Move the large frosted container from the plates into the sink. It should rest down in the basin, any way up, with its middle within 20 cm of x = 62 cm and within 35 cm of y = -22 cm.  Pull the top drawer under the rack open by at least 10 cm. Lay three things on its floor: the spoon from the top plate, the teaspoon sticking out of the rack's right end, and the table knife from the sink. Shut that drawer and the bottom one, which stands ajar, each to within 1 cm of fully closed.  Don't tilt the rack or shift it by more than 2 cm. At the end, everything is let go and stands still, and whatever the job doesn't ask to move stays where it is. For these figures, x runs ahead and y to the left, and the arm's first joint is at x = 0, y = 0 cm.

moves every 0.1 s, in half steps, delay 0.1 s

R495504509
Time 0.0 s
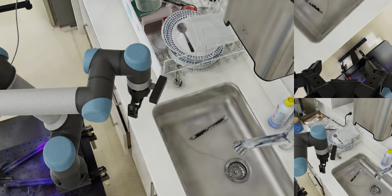C560 R492780406500600500463500407085

R488510520
R484514527
R482516526
R482516526
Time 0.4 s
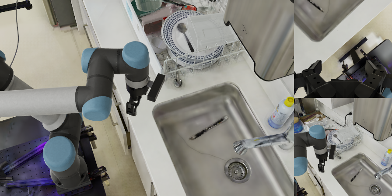C560 R490782410500600500463500407085

R486514521
R486514521
R485516523
R480518526
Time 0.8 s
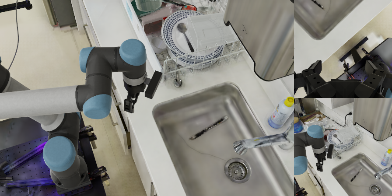C560 R488784413500600500463500407085

R480518528
R480518526
R482518528
R482518526
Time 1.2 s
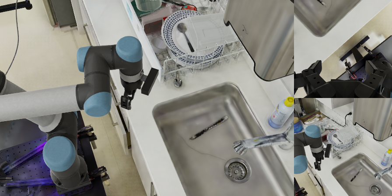C560 R486786418500600500463500407085

R482518528
R486514519
R486514519
R484516520
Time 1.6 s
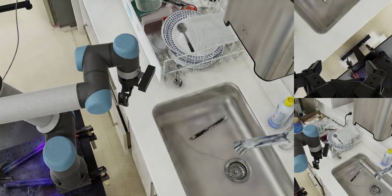C560 R483788422500600500463500407085

R480520528
R480518528
R482518526
R482518526
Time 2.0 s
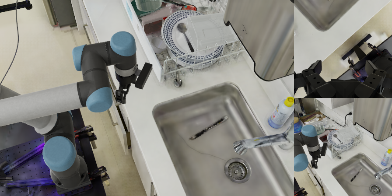C560 R480790427500600500463500407085

R482520526
R480520528
R484516519
R486514519
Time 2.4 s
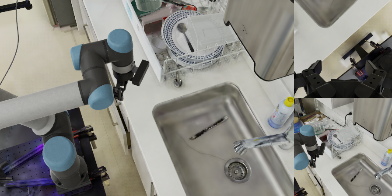C560 R478793431500600500463500407085

R486516519
R482520526
R480520526
R480520526
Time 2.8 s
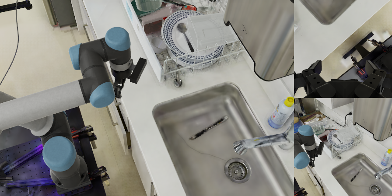C560 R476795434500600500463501407085

R480520526
R480520526
R480518526
R486514519
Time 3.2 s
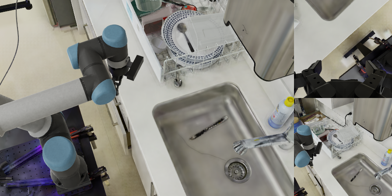C560 R473797440500600500463501407085

R486514519
R484516520
R480520526
R480520526
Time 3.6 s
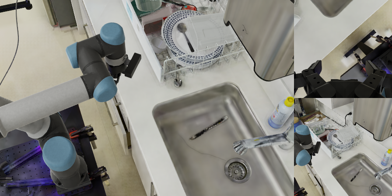C560 R470799443500600500463501407085

R482520526
R480520526
R480520526
R480520526
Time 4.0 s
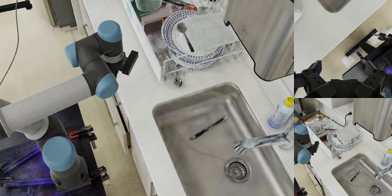C560 R468802448500600501463501407085

R485514517
R485514517
R484516519
R480520526
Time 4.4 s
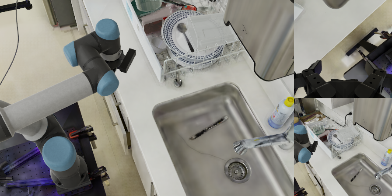C560 R466803451500600501463501407085

R481520524
R481520524
R481520524
R480520526
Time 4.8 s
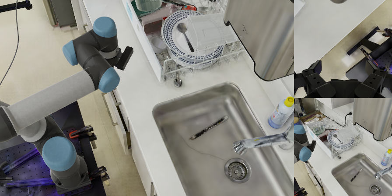C560 R463806456500600501463501407085

R480520526
R485516517
R485514517
R483516518
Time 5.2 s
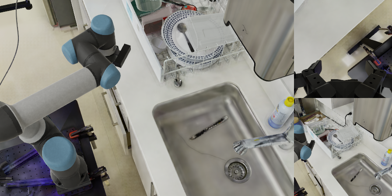C560 R461808460500600501463501407085

R480520526
R481518524
R481518524
R481518524
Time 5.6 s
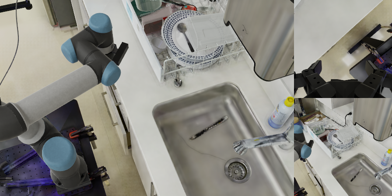C560 R458811465500600500463500407085

R480518526
R480518526
R487514517
R487512517
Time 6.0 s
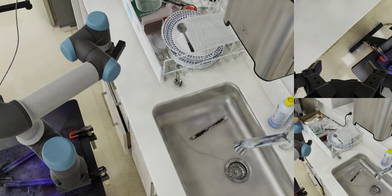C560 R455814469500600500463500407085

R486512519
R480516526
R482516526
R482516526
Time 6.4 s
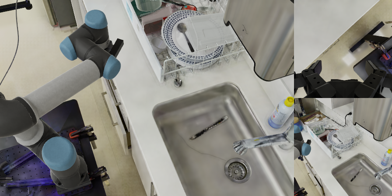C560 R453816473500600500463500407085

R482516526
R482516526
R482516526
R489510518
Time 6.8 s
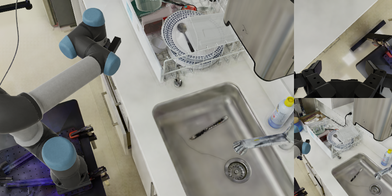C560 R450818477500600500463500407085

R487512517
R486512519500502500500
R482518526
R485516525501502498500
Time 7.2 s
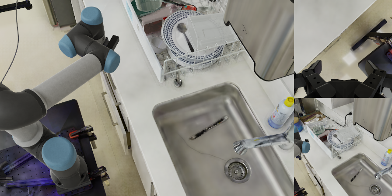C560 R448820481500600500462500408085

R483518524
R483516524502502499500
R482518526
R482518526
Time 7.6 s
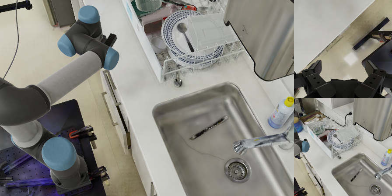C560 R445823486501600502461502408085

R485514517
R487516515501502498500
R487516517501504496500
R483522522503506497500
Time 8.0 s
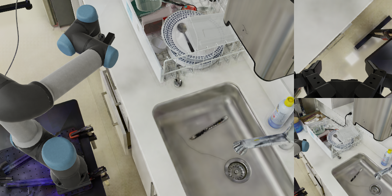C560 R443825490502600503459503409085

R481522522503504497500
R483522522503504497500
R483522522501504496500
R484524520501506498500
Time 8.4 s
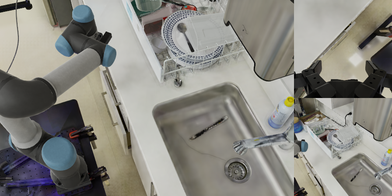C560 R441828493504600505457506410085

R483524522502506499500
R487516515
R488518513503504497500
R486520513502506494500
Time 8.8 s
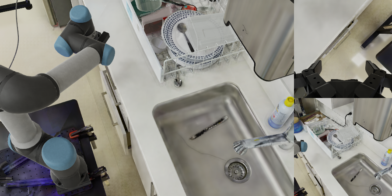C560 R439831497506600507454509412085

R484526519504508495500
R484526519504508495500
R484528519505510495500
R484528519504510495500
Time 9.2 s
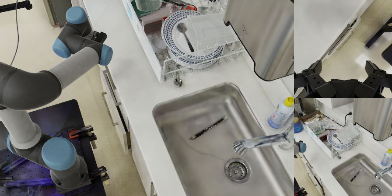C560 R437835502511599509450513415085

R484528519504510495500
R489522511503506497500
R489522511504508495500
R489524511506510493500
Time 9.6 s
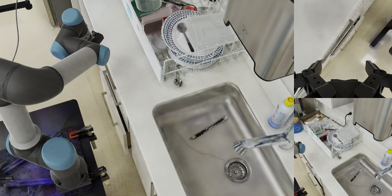C560 R435838505514598512446518418085

R487530515507512491500
R487532515507512491500
R487532515507514491500
R486532513509516490500
